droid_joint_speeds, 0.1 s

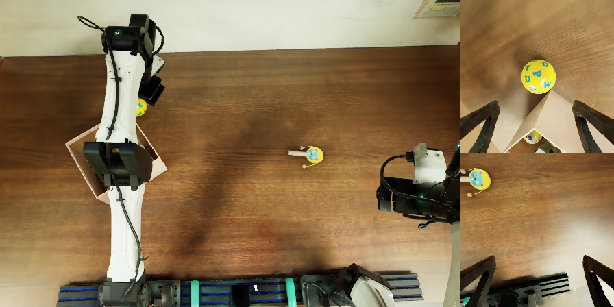R joints -29 62 62 -73 0 -20, 193 -353 196, 26 -14 -96, -15 -98 10, 95. L joints -5 155 166 -94 -20 22, 522 275 118, 14 34 -93, -38 -85 -37, 84. Camera 71 25 792, 36 -1 -93, -3 -100 0

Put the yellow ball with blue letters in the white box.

[0.00, 0.00, 0.00, 0.00, 0.00, 0.00, 0.00, 0.06, -0.70, -1.87, 1.24, 0.00, 0.15, 0.11]
